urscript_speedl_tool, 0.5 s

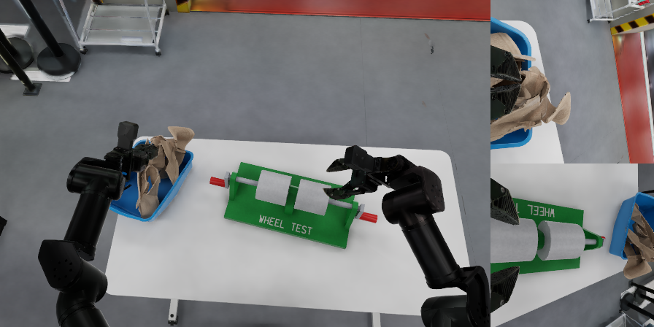R 215 1090 489, -60 76 25, 26 -11 96, 55. L -337 1188 657, 21 71 67, 95 1 -31, 4. Camera 1354, -2 89 45, 100 2 0

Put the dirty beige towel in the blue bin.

speedl(in_tool([0.000, 0.000, 0.000, 0.00, 0.00, 0.00]), a=5) # right
rq_move(107) # right
speedl(in_tool([-0.049, 0.001, 0.060, 0.00, 0.00, 0.00]), a=5) # left
rq_move(246) # left
